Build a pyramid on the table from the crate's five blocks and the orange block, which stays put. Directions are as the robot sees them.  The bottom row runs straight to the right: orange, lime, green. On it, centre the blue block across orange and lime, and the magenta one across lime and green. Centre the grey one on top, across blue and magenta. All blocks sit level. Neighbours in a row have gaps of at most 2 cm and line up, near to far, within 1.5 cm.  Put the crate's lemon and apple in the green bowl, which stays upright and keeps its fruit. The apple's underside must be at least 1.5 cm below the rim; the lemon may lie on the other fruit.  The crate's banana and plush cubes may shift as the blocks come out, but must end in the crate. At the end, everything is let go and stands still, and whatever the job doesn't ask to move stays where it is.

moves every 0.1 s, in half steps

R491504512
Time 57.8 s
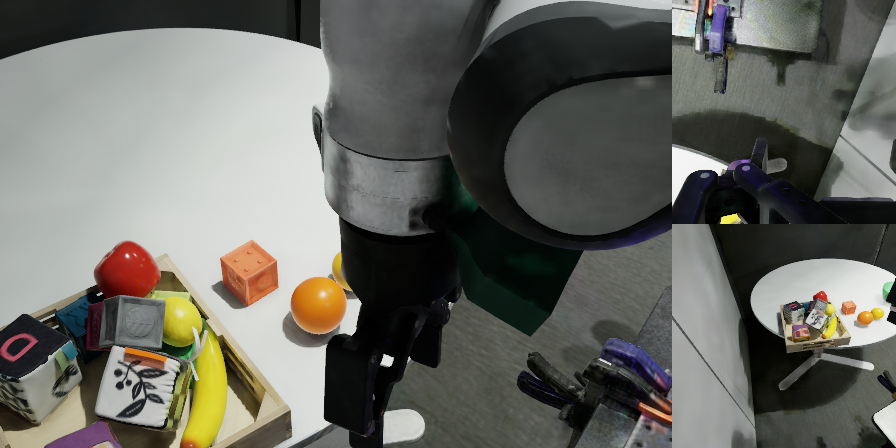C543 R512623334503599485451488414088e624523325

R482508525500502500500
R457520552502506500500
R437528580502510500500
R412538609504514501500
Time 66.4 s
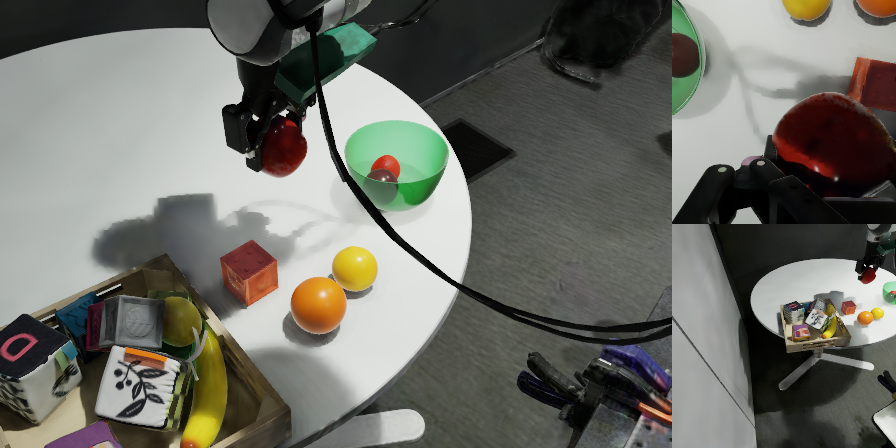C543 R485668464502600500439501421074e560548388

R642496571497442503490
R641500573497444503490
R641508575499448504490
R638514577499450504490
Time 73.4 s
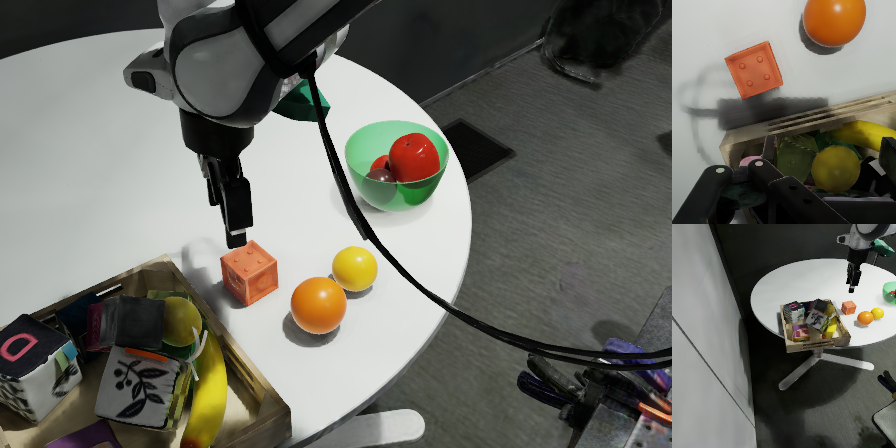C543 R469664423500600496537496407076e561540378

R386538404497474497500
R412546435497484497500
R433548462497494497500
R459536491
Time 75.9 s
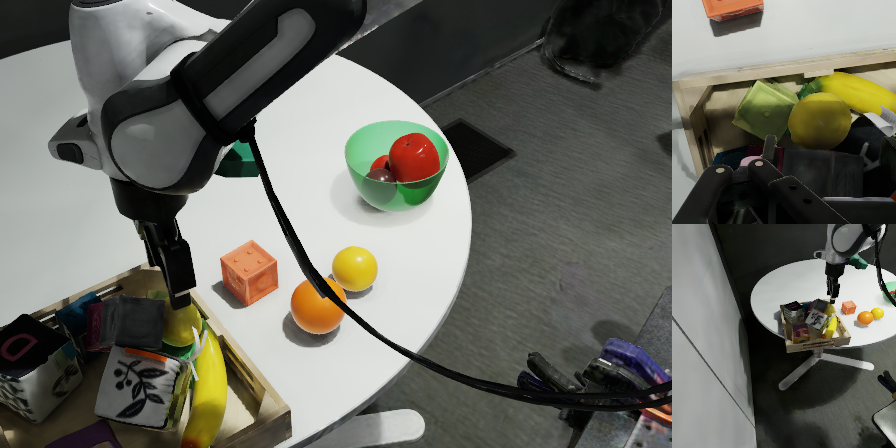C543 R455675411504600494546493412076e551550380

R484592498498490502500
R479588501499492504500
R477570503501494506500
R478554505503494507500
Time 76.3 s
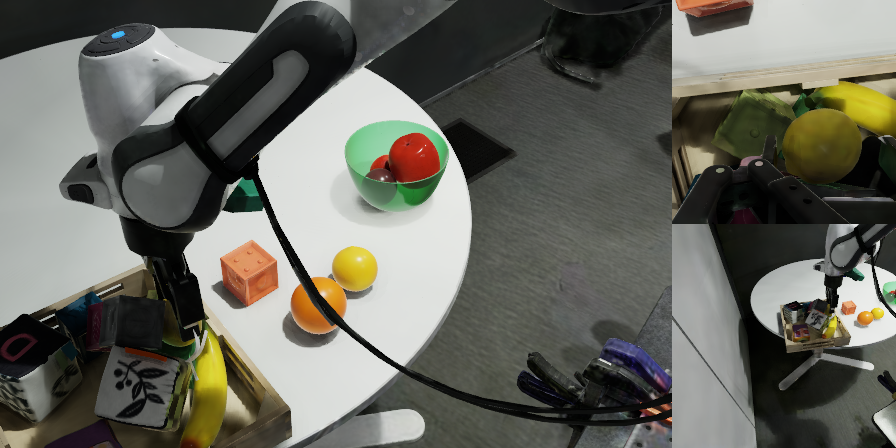C543 R456687409505600492548491413076e548555383

R485534505505494505500
R491520504505496505500
R488510506505496505500
R488508506505496505500
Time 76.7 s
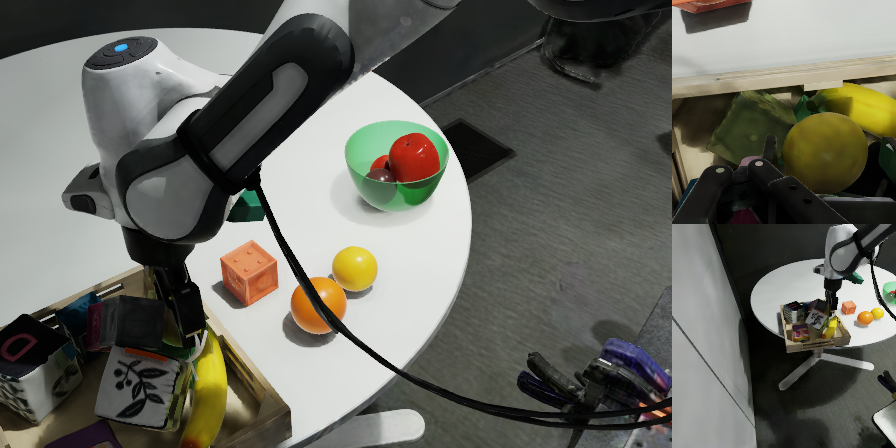C543 R456689409505600492548491413076e547557383

R490508506505496505500
R490508506503496505500
R490504506503496505460
R490500506503496505460
R493500505503496505460
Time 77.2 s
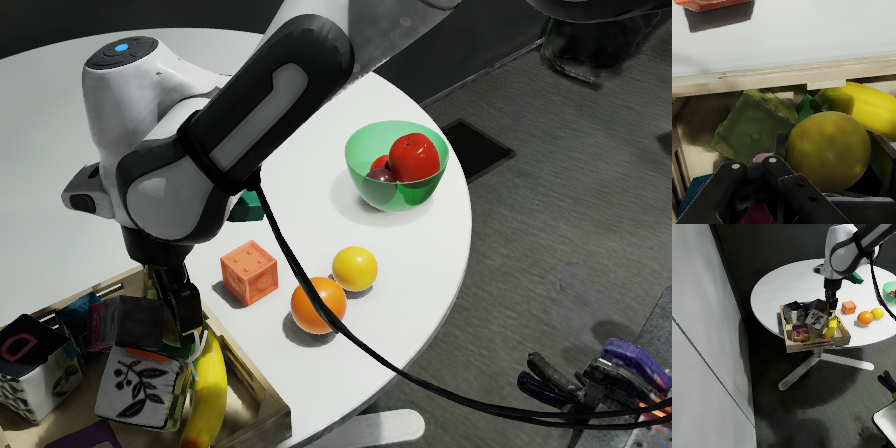C543 R456689410504600493549492413059e547557383

R493500503503498503460
R493500503503498503460
R493500503503498503460
R493500503503498503460
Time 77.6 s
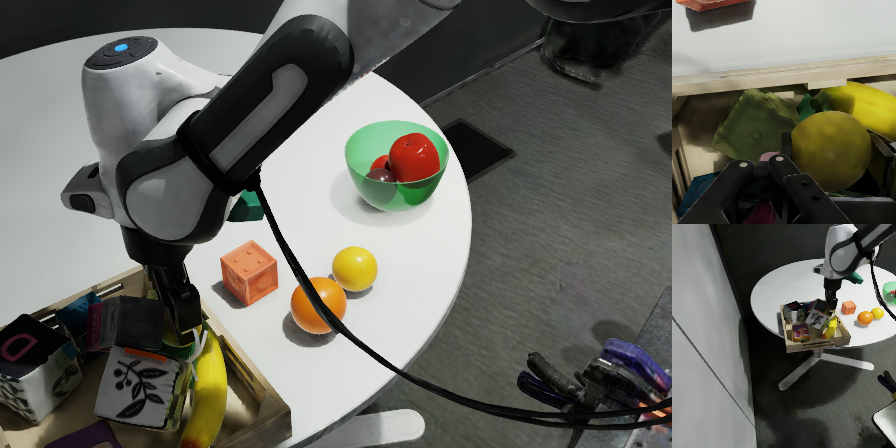C543 R455689410504600493549492413055e547556383

R495500503
R495500503
R496500501
hold
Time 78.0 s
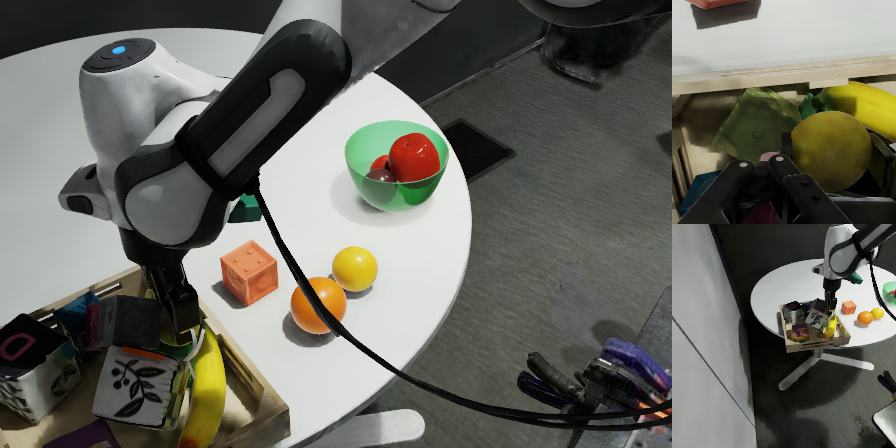C543 R455689410503600495550494413055e546556382

hold
hold
hold
hold
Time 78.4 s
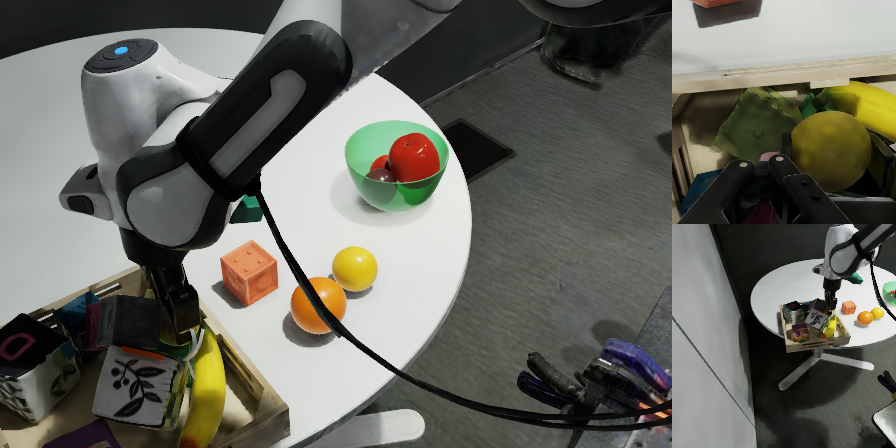C543 R455689410503600495550494413055e546556382

hold
hold
hold
R508484500
R515468499
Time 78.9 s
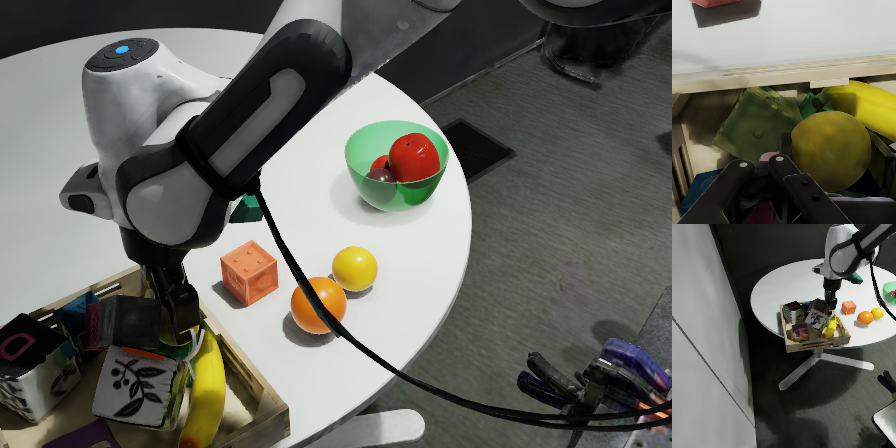C543 R455688410502600495550494413055e547555382

R527438516
R540410532
R565400568498498498490
R587402596499496496490
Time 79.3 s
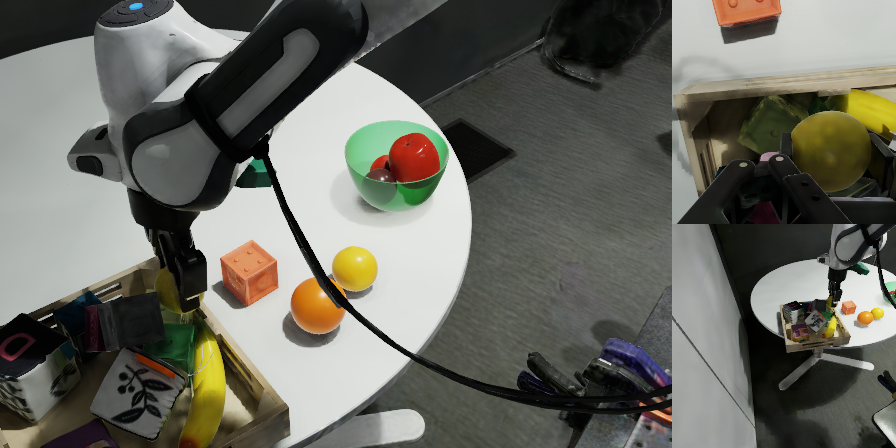C543 R458678417500600496550496413055e551550381

R610420613499494496490
R623440618499494496490
R627460617499494496490
R628472615499492496490
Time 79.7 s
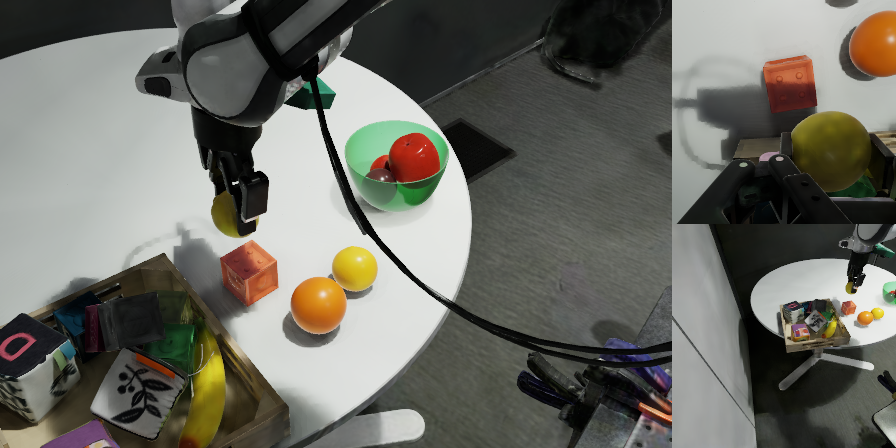C543 R474669438500600498552499415055e561544384

R624482614499492496490
R619486615498492498490
R615494616498492498490
R613498618498492498490
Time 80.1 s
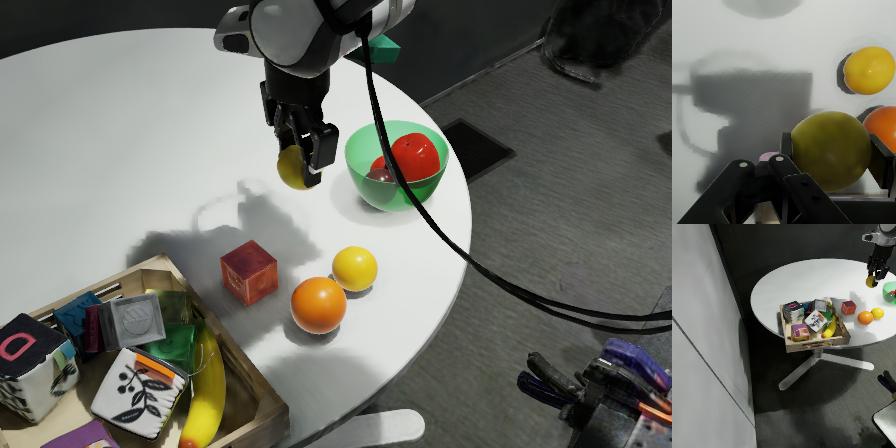C543 R493668458500600499555499417055e569542388

R610506619498492500490
R603514624500494500490
R588526616
R574540609498496502490
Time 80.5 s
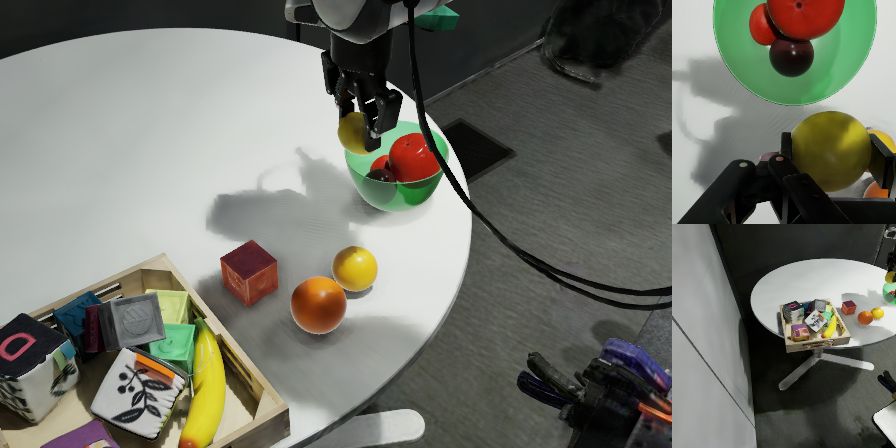C543 R511669475501600501557500418055e574544393

R543550582
R519556560
R498544536
R487528522
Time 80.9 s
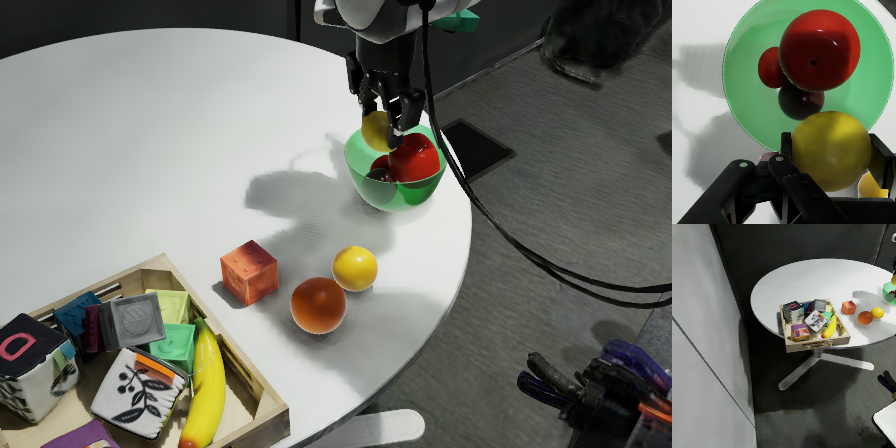C543 R517674483501600500558500418055e576548398

R484514515
R487506513
R487506511
R488506509
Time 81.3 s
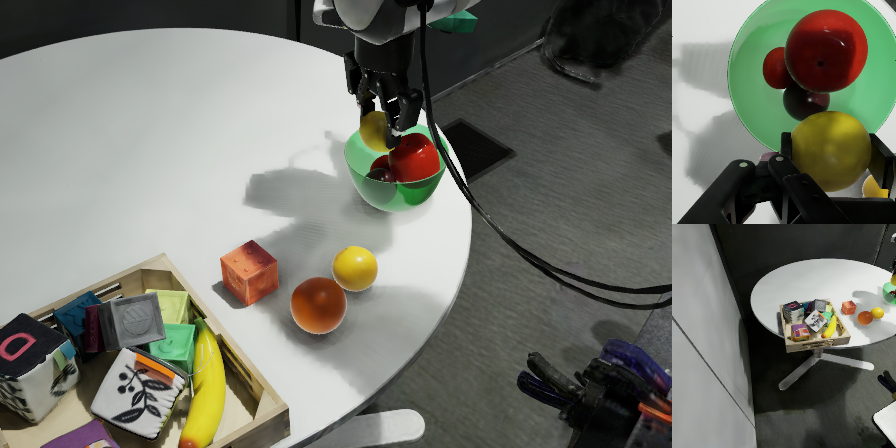C543 R517675484500600501558500419055e575549399

R490508506
R493508503
R500506502
hold
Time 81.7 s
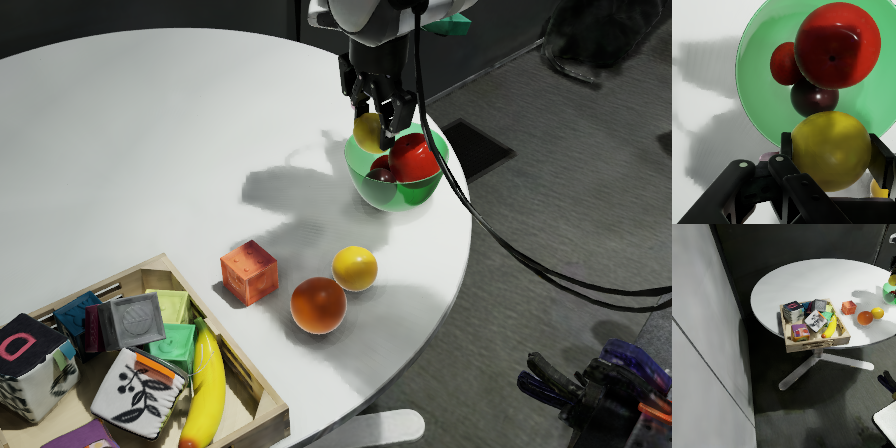C543 R515677485499600500558501419055e575551400

R507498497
R507496497
R505496497
R505496497
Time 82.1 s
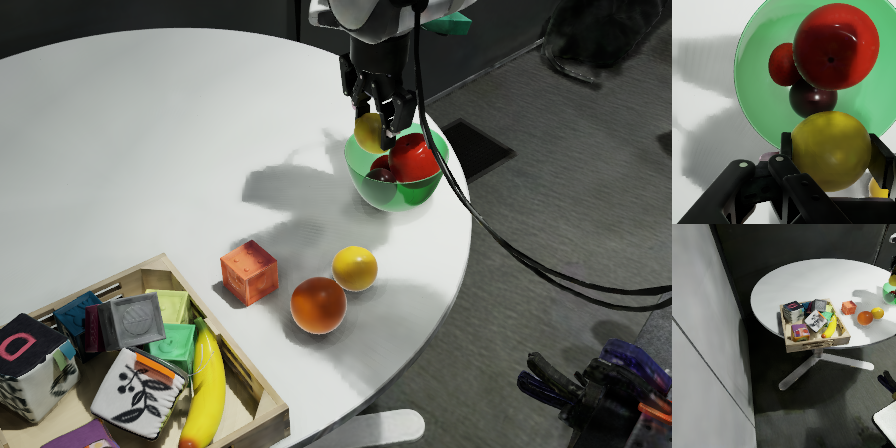C543 R515676485500600499558500419055e575551401

R504496499
R502498498
R502498498
R502496498
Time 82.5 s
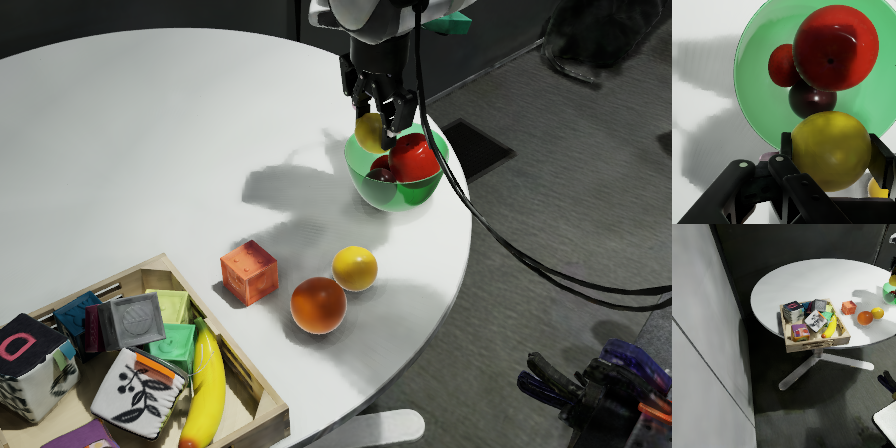C543 R515676485500600499558499419055e575552401

R500508510500506500490
R498518520500514500490
R499536524500518500490
R501554525500522500490
R500562518500518500490
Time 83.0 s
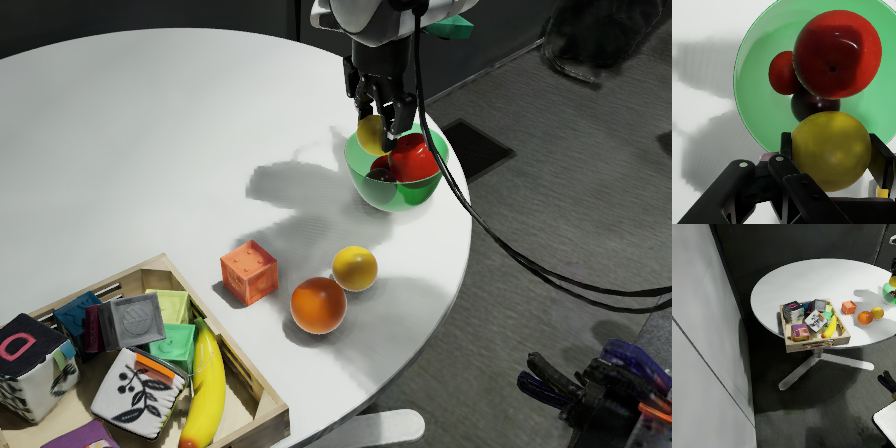C543 R516679486500600498554499416055e575554402

R497562514502512500490
R493550511504508501490
R491540510506506501490
R494526507506506501490
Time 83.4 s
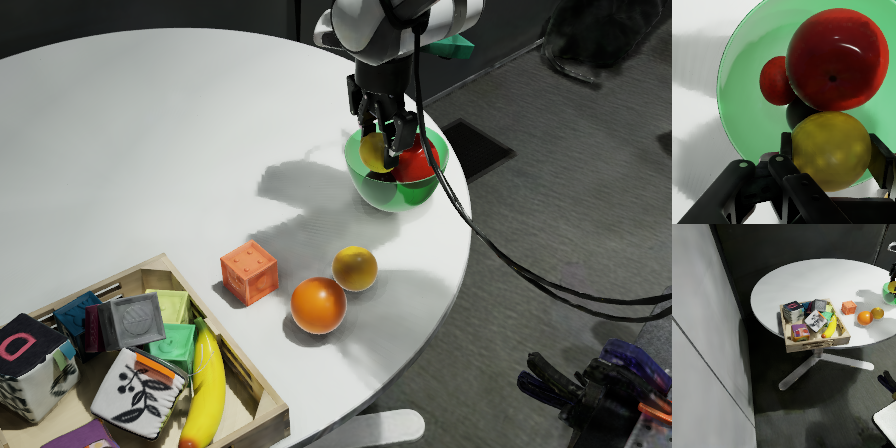C543 R517686485500600497552497415055e574557404

R497518503506506499490
R497514505508506500490
R497512505508506500490
R497512505508504500490
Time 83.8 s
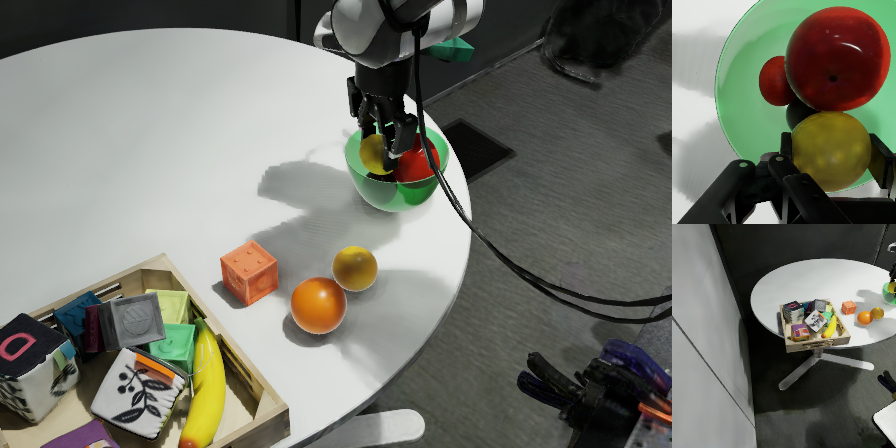C543 R517686485500600497551497414055e574557404

R499512506506504499490
R499512506506504499514
R499512506506504499509
R497512503506504501509
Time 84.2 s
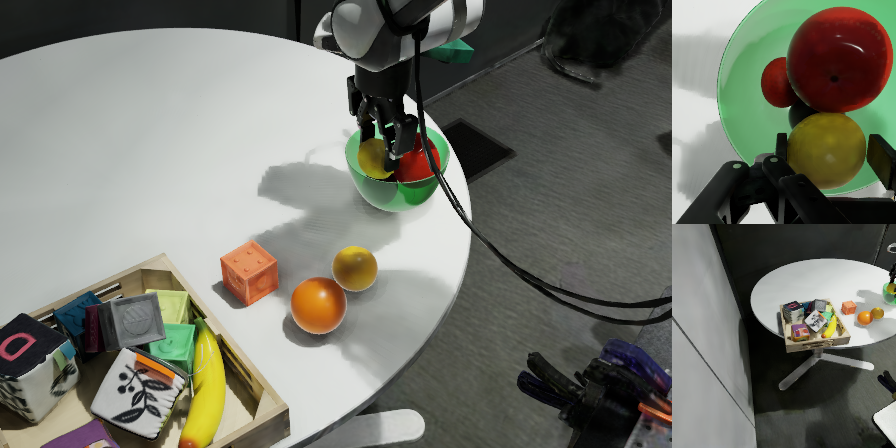C543 R517687486501600498550498414063e574557404

R498508502
R498504500
hold
hold
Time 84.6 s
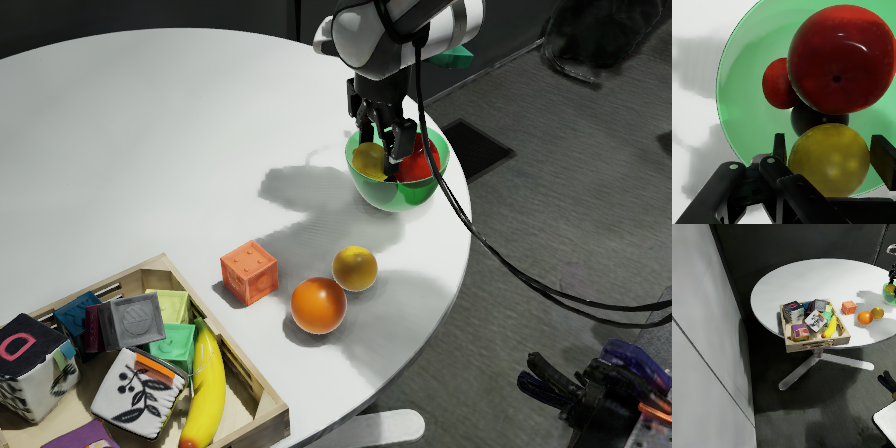C543 R517688486500600500550500413064e573557404

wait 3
R501482494
R504466491
R498436481498502500500
R493408470496506499500
R469394438491520502500
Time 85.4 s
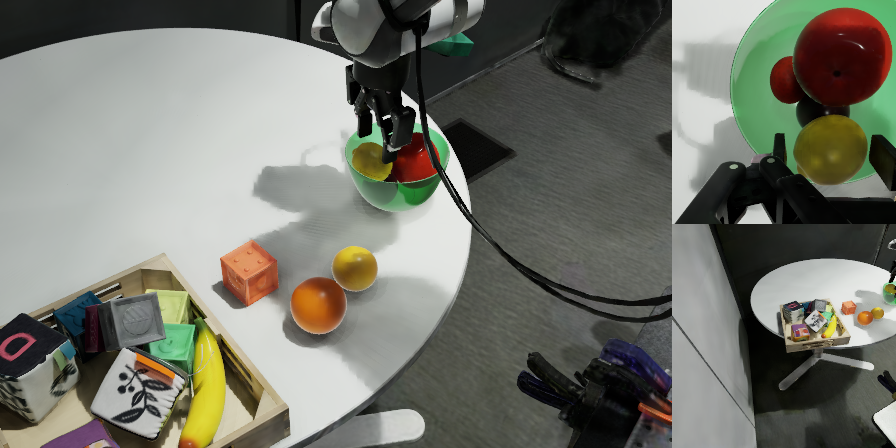C543 R515682487499600502548502412064e573554402

R449390408485534503500
R434402383483546504500
R427416369480552506500
R429434363480558508500
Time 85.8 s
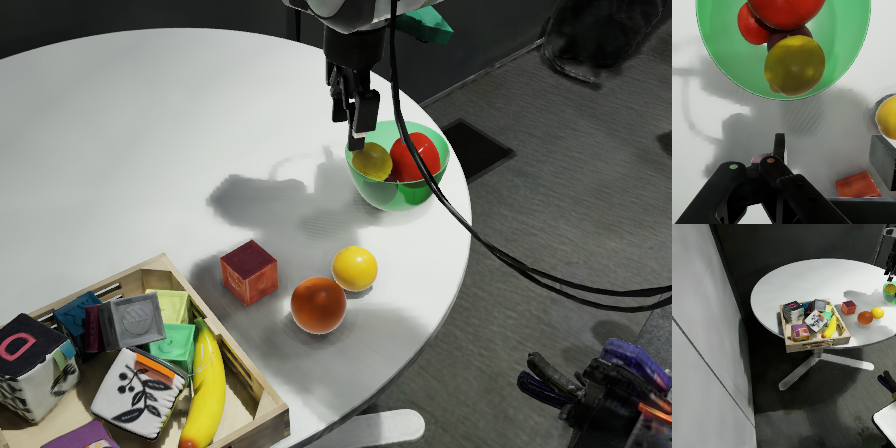C543 R504668474495600497527498404064e572546394

R433444364477564509500
R438452367479568512508
R437456371481570512508
R436460375484570515509
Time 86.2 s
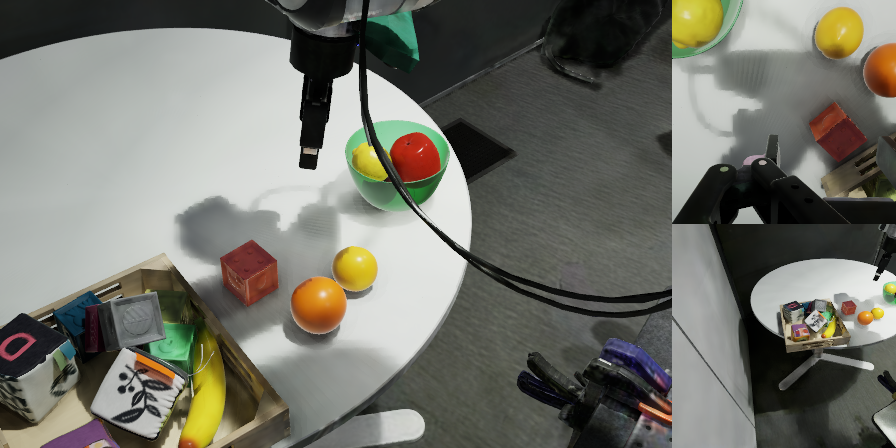C543 R491663456486599490493489401073e571539386

R434464376488570518500
R432468376490572518505
R434472376492572519500
R432476376494570519500
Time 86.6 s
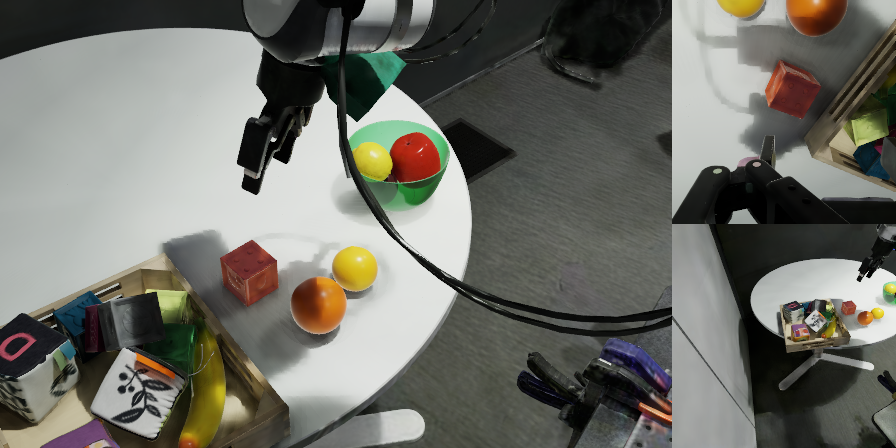C543 R479659439473596493459482411078e570534377

R432478376496570520500
R430482375498568518500
R428486375498566518500
R422494374500562516500
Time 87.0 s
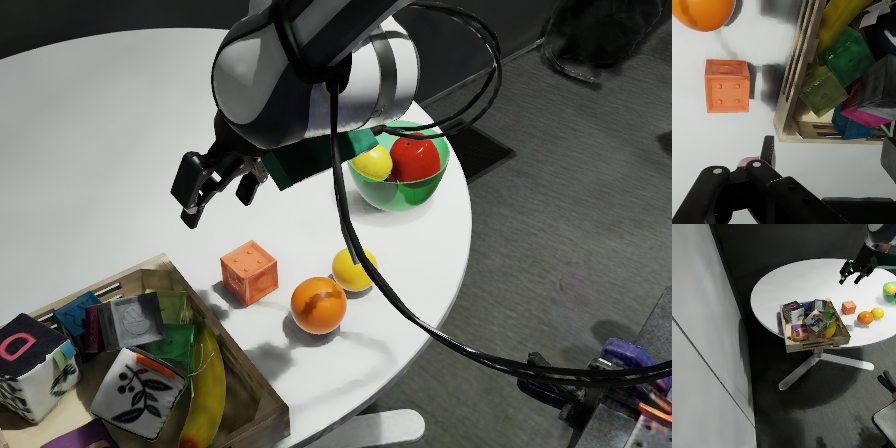C543 R466658422463593504432476430078e567531368

R422502376500558516500
R426518393503548513500
R431530406504540511500
R448542441503526507500
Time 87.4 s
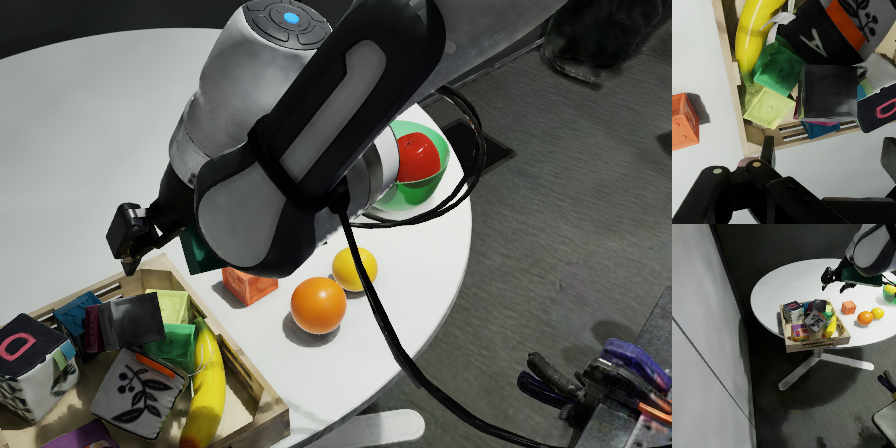C543 R454660404458590515419471449078e559532358

R462550471502514502500
R478540497
R487526513
R488514516
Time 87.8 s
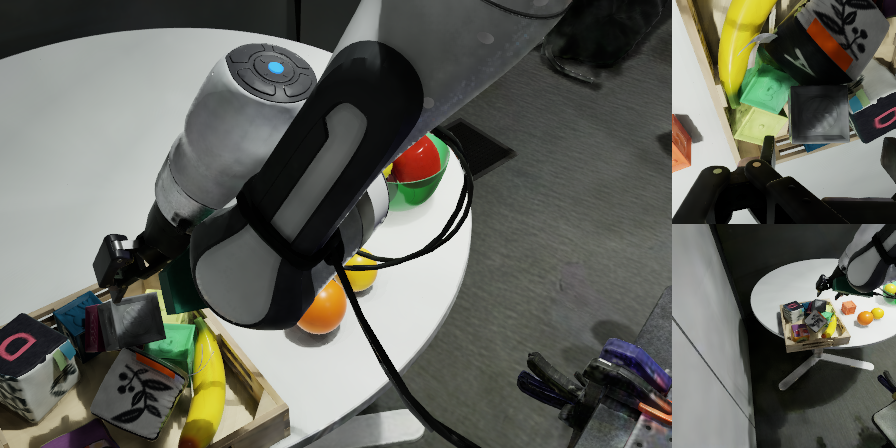C543 R452665401458589517417470453078e554535356

R488506509
R487504503
R487506501
R490506500
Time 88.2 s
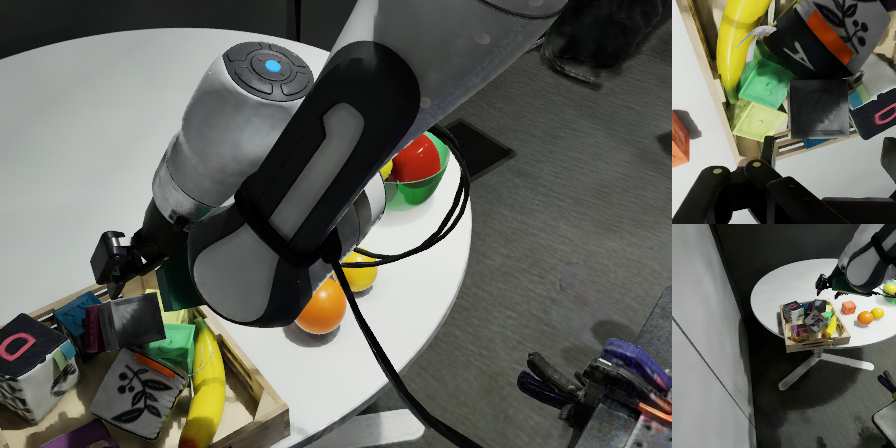C543 R451665402458589518417470453078e554535356

R494508501
R498506500
hold
hold
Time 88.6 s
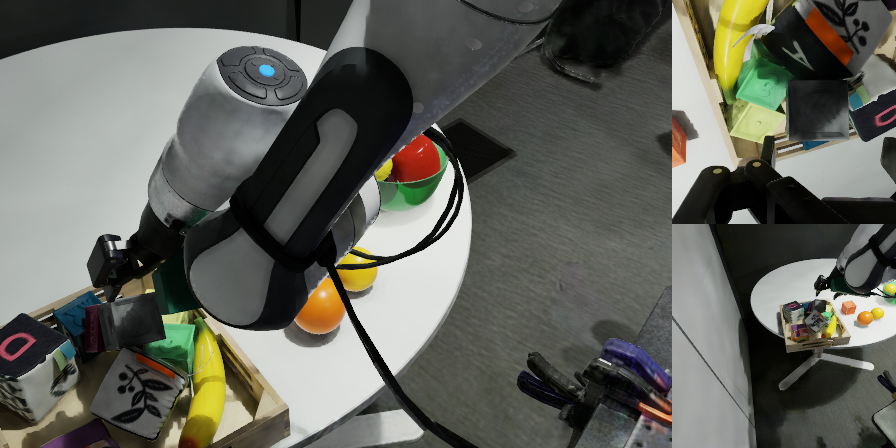C543 R450666402458589518417470452078e553536356

hold
hold
hold
hold
hold
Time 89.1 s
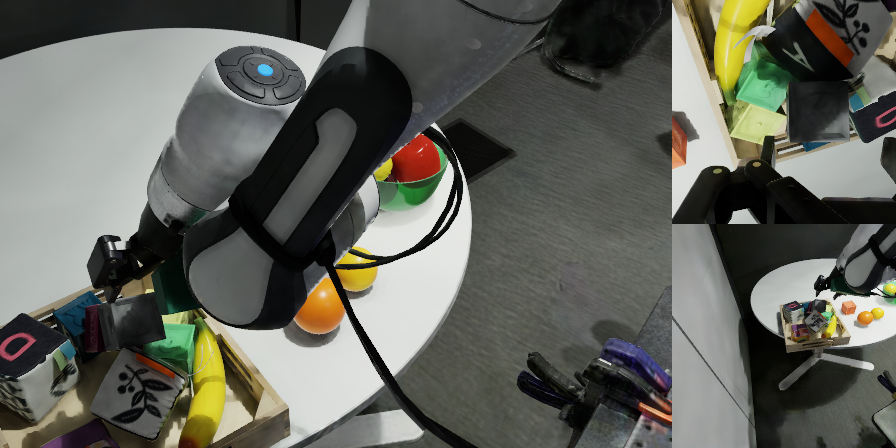C543 R450666402458589517417471452078e553536356

hold
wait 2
R488510506500500498500
R473524510503500497500
R462550516505500495500
